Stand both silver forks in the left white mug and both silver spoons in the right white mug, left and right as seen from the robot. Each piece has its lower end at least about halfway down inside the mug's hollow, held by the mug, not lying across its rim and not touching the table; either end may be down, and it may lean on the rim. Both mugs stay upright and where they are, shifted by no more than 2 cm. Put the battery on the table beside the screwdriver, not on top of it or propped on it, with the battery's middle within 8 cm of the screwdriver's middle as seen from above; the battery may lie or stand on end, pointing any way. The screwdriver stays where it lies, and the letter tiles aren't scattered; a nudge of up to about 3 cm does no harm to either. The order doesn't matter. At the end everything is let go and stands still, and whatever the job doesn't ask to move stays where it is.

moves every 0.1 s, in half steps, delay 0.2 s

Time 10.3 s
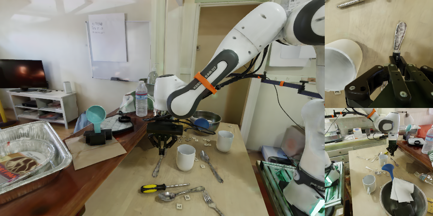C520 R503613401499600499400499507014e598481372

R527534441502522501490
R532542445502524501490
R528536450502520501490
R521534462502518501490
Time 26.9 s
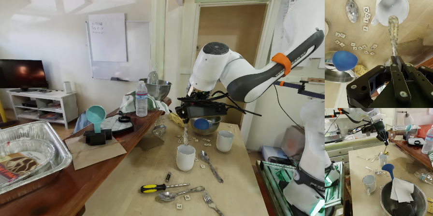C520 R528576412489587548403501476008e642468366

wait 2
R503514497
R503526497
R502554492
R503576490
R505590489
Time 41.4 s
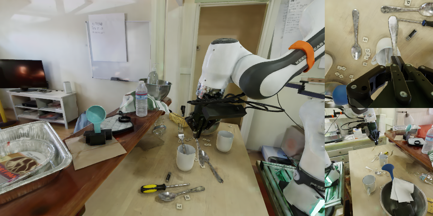C520 R536580389491597522405498469007e651469364

R471478567528508506493
R474486549522506504493
R474494541518506503493
R472502534514504502493
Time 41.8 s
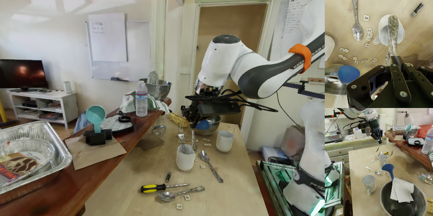C520 R534574400489592537404499473007e651469362

R471506531514504502493
R470508527512504501493
R469508523510502503493
R470508519508502502493
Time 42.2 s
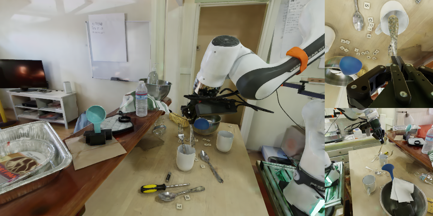C520 R533573405489589544403500475007e650469362

R471512515506500502493
R473516515506500502493
R474518511
R475516508
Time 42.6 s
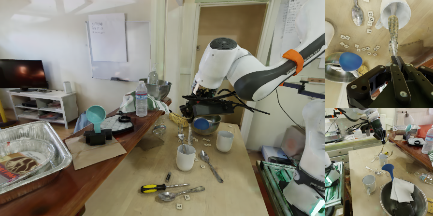C520 R532573408489587547403501477007e648468362

R474514503
R475510499
R475510499
R478508498
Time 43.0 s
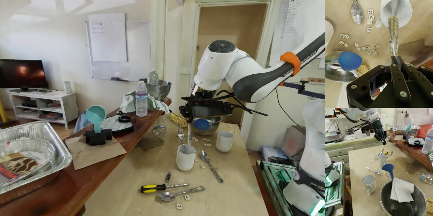C520 R532574410489587548403501477007e646468362

R478510498
R482508499
R485508500
R491504502
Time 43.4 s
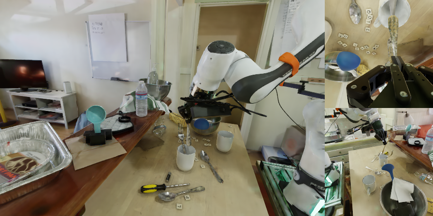C520 R530575409489587549403500477007e645468362

hold
hold
R502496499
R504498499
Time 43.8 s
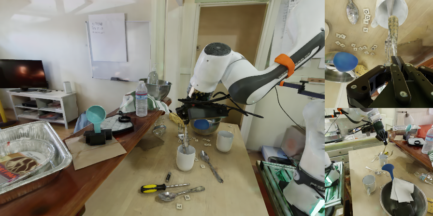C520 R529576410489587549403501477007e642468363

R504498499
R504498499
R504498499
R504498499
R504498499
R504498499
R505512497
R505528495
R507554491
R505572491
R502572492
R500570494
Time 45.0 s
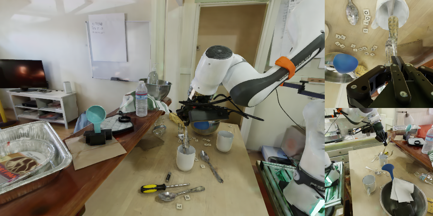C520 R529578409488586549403500476007e642468363

R497560495
R495552495
R495544495
R495538495
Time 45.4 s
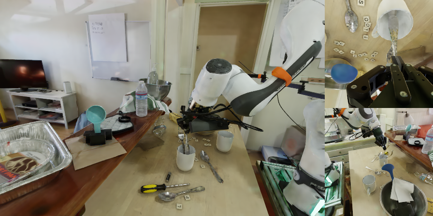C520 R530587408488586549403500476007e637468363

R497532497
R497530497
R499528498
R499530498
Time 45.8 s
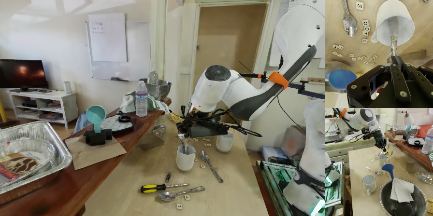C520 R530591408488586549403500476007e634469364

R499526498
R497522497
R496516499
R496512499
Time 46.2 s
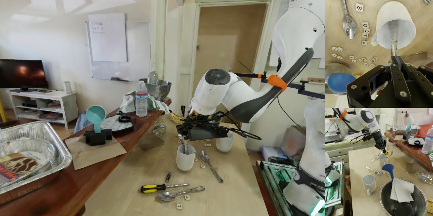C520 R530594407488586549403500476007e632469365

R496510499
R496510499
R496510499
R498508501
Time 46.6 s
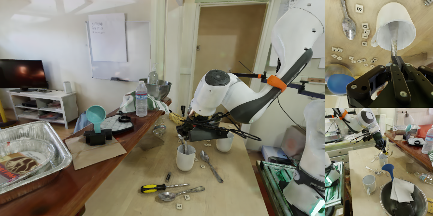C520 R530595407488586549403500476007e632469365

R498504501
hold
R496496501
R496496501
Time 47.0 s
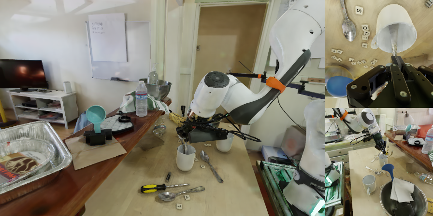C520 R530596407489587549403501476007e631469365

hold
hold
hold
hold
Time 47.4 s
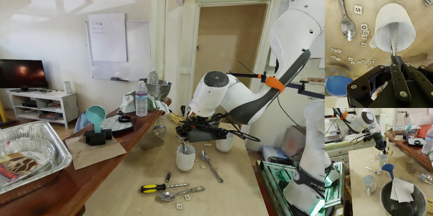C520 R530596407488587549403500476007e631469365

R502500501500500500529
R502500501502500501529
R503492497500500500528
R505486491498500499519
R513468483490502497509
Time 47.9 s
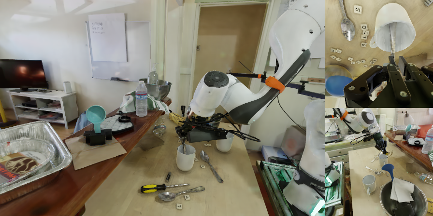C520 R530596407488586549403500476021e631469365

R522450475483502495500
R550440477471500492500
R576434480463498490500
R570450486471496492500
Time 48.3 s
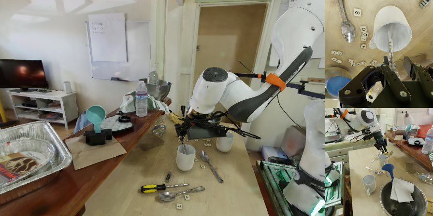C520 R530593406489589544402499478035e633469364

R583482494469494491500
R592514497463494490500
R583526494467494491500
R579542499463496492500
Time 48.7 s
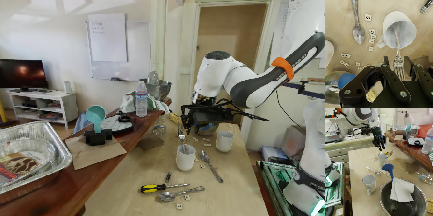C520 R537587406493595532402499479035e643468364

R575552498461496491500
R560546494464494494500
R555554495462494494500
R552564494460494493500
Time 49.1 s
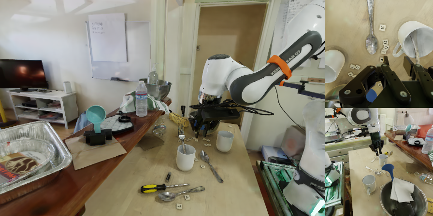C520 R548593409497599516402501479035e646468366

R541560493464496494500
R537564496464496494500
R530562496466496495500
R524558496468496495500
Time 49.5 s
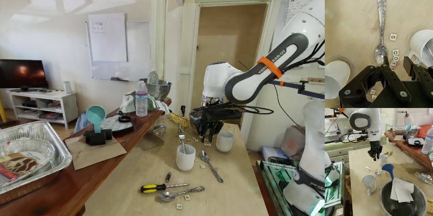C520 R555601410501600500402501479035e644469369

R515544498476496497500
R509536498480496497500
R505530495482496497500
R504526493482496499500
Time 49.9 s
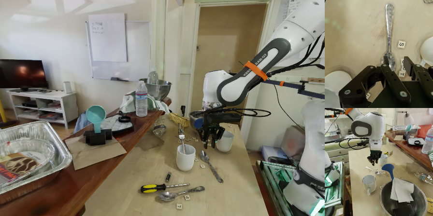C520 R560609411503599487402500479035e637469372

R506522493484496498500
R506520493484498498500
R504512493486498498500
R503512490487498501500
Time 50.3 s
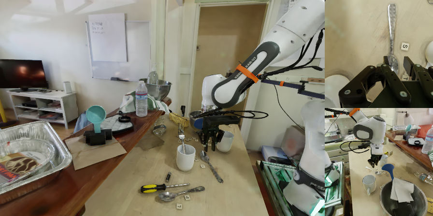C520 R561613411505598482402501478035e632470374

R503512490487496501500
R503512490487496501500
R501508490489498501500
R500502492492498500500
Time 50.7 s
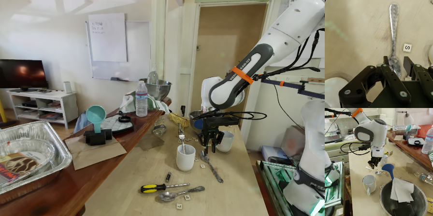C520 R562616411505598479402501478035e628470374

R498498491492498500500
R498496491493498502500
R499496489493498502500
R500496492493498502500
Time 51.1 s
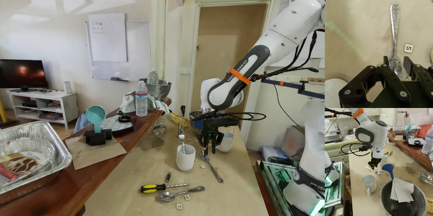C520 R562617411506597477402501478035e627471375

R500498494
hold
hold
hold
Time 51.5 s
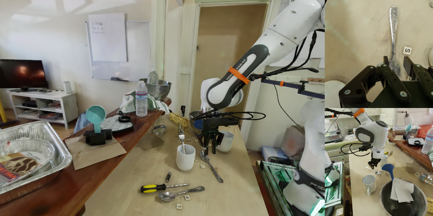C520 R562617410505597474403499477035e627471375

hold
R501508498501500498494
R502518494501500498494
R501534490
R499544489
